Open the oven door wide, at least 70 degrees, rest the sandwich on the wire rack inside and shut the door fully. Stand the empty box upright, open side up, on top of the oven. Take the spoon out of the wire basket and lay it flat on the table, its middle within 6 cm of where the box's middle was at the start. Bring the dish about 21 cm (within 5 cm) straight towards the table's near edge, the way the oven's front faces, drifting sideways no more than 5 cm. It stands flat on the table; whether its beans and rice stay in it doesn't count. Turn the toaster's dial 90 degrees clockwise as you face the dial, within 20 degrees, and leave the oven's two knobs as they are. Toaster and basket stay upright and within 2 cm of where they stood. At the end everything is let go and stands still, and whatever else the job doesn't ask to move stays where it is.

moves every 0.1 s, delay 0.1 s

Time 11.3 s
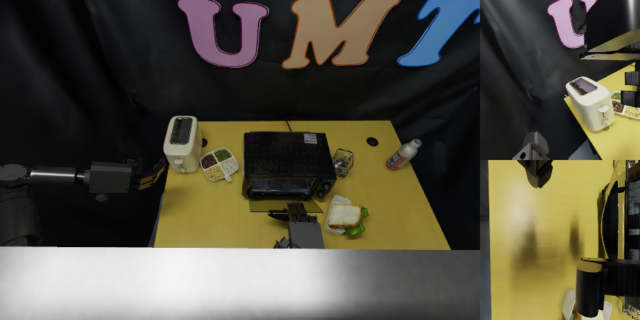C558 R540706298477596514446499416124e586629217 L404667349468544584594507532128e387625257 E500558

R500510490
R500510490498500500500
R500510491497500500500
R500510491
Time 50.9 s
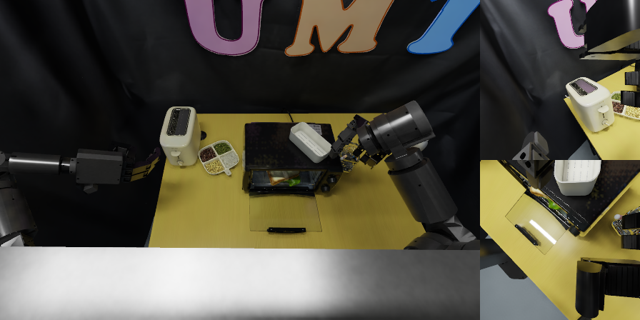C557 R590656351449585489414449498120e600618276 L405649354467544584594507533128e389623264 E500558

R528506452492520511500e503510478
R516503470495512507500e502506486
R506502489498504502500e501503495
R501501498
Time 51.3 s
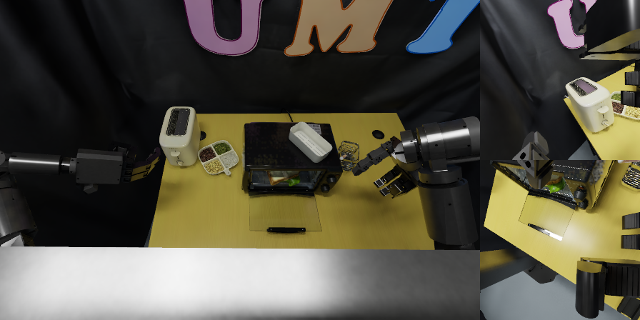C557 R601658334436577495425439525120e601622267 L405649354467544584594507533128e389623264 E500558

hold
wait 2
R497506499500501502500e497502497
R489519494499504508500e489504489
R479534486497508516500e480506480
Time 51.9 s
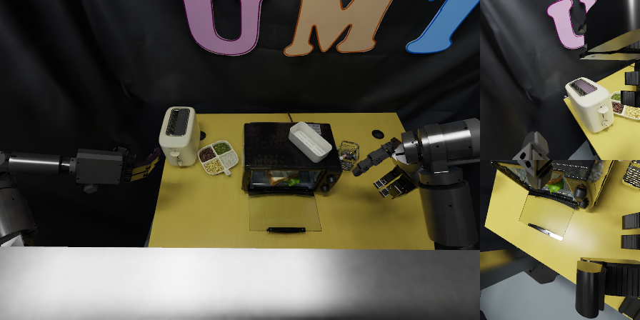C557 R600660333434575496427437526120e600622265 L405649354467544584594507533128e389623264 E500558

R470544479496512522500e473506473
R464549474496515525500e468505468
R462547470496518525500e467502468
R465540470496519522500e469499471
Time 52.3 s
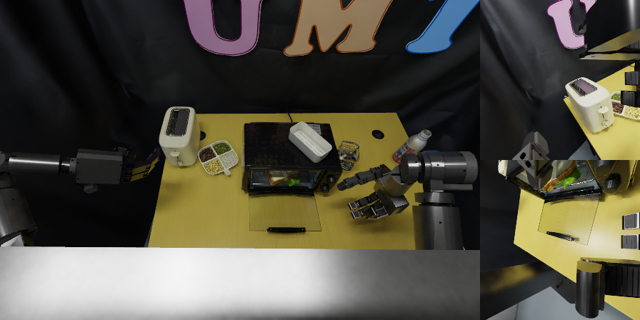C557 R587678324413549508458420542120e589624254 L405649353467544584594507533128e389623264 E500558

R473530474496516517500e476497478
R483518483497510511500e485497487
R493507494499504504500e494499495
R499501499
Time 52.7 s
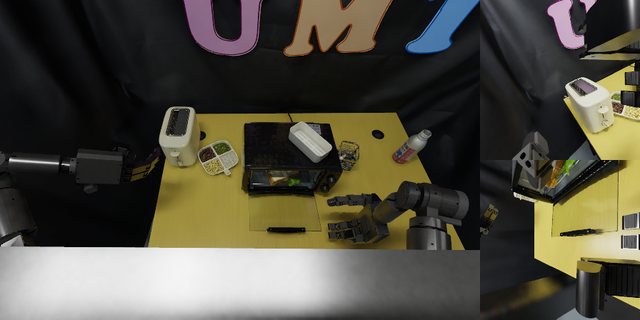C557 R578689314408531524485416552120e580623246 L405649353467544584594507533128e389623264 E500558

R500500500
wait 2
R499507500
R499513500
R498514500
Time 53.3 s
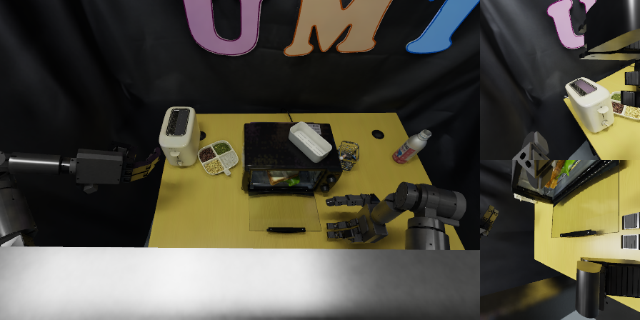C557 R577691315408531525486416552120e579623245 L405649353467544584594507533128e389623264 E500558

R498513500e492498502
R494511500e489496502
R490509501
R489506501
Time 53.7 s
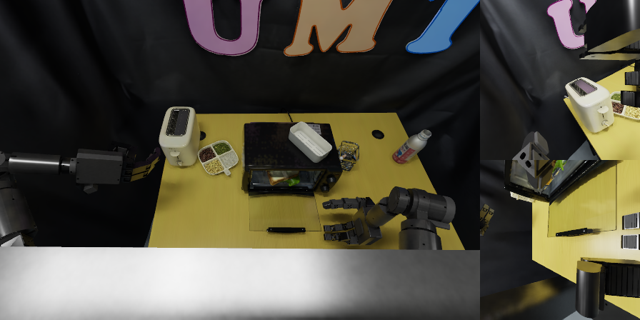C557 R575696315408531525486416552120e577622246 L405649353467544584594507533128e389623264 E500558

R487502500
R486501500
R486501500
R489496499
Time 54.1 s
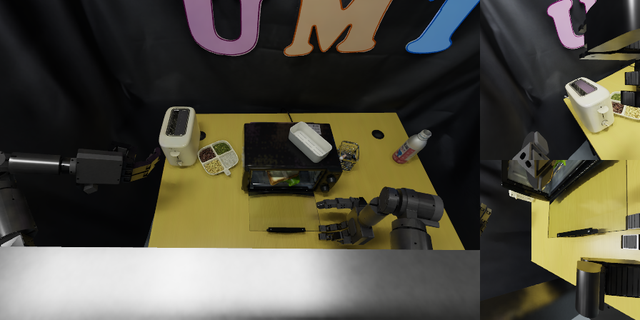C557 R571697315409532525485416552122e574621245 L405649354467544584594507533128e389623264 E500558

R490492499501500501500
R493489499502501501500
R497487498
R498487498501502500500e504503492
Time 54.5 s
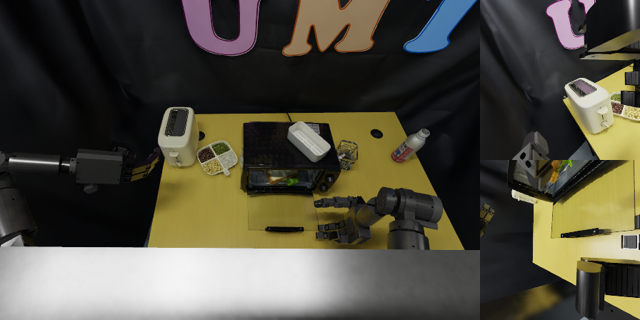C557 R568693315409531527486415550124e571620243 L405649353467544584594507533128e389623264 E500558

R498487499502503500500e506505491
R498488499502503500500
R498487500503503499500
R498487501503504498500
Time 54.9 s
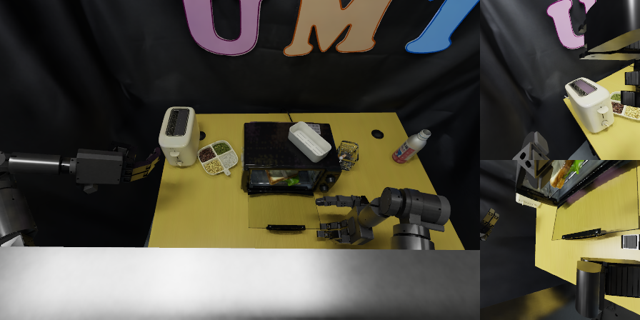C557 R568688315410531532488413548124e571621240 L405649353467544584594507533128e389623264 E500558

R497488503503505498500e505504491
R497488503504505498500e510506491
R498488502504504498500
R497488504504504498500
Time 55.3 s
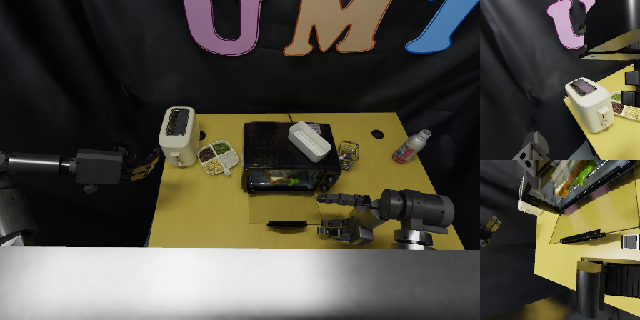C557 R567682316414532541488411545124e571621236 L405649353467544584594507533128e389623264 E500558

R496489505504505498500
R496489506504506498500e508505494
R496489507505506497500e513508495
R497489506505504497500
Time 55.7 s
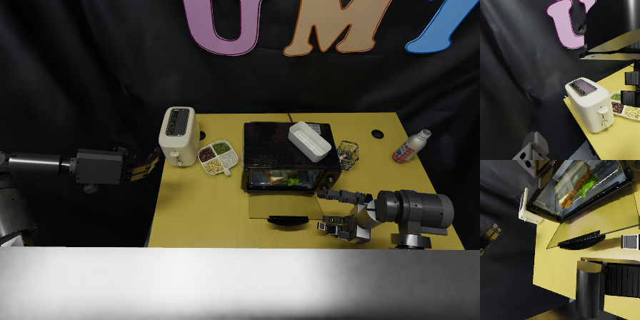C557 R565677318419532549488409541124e570621234 L405649353467544584594507533128e389623264 E500558

R497489507504504497500
R496490508504504497500
R496490508504503498500e510506503
R497491509503502498500e516508507
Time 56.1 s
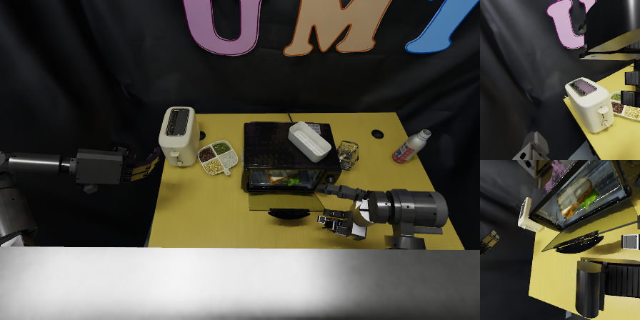C557 R564672321425532557487407535124e570621233 L405649353467544584594507533128e389623264 E500558

R497491509503501497500
R497491509503501498500
R497491509502501498500
R497491510502500498500e508504514
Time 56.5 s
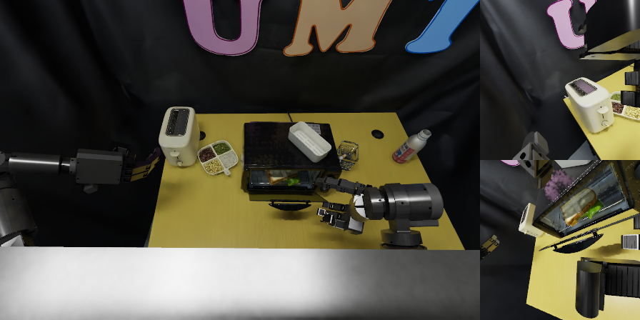C557 R563668325427532560484406531124e573623236 L405649353467544584594507533128e389623264 E500558

R498492511501499498500e512505516
R498492511500497498500
R497492512500497498500
R496493512500497498500
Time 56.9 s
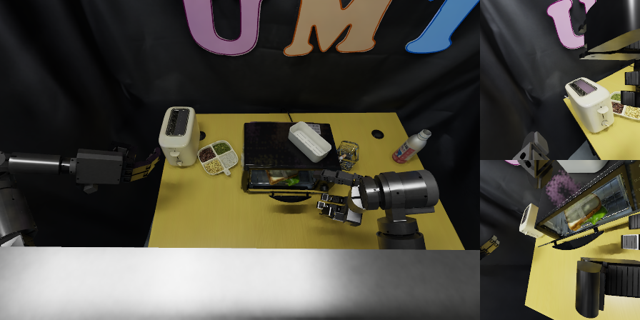C557 R562664330426534558481407530124e575624242 L405649353467544584594507533128e389623264 E500558

R497493512500497498500
R497492511499497498500e507500520
R497492511499497498500e508500521
R499496507
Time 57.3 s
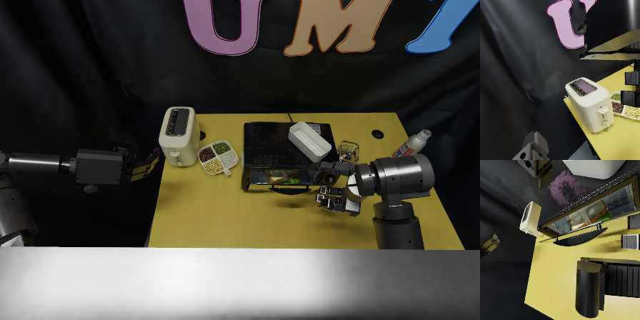C557 R560661334424536554477407530123e575623249 L405649353467544584594507533128e389623264 E500558

R500500502
R500501500
hold
hold
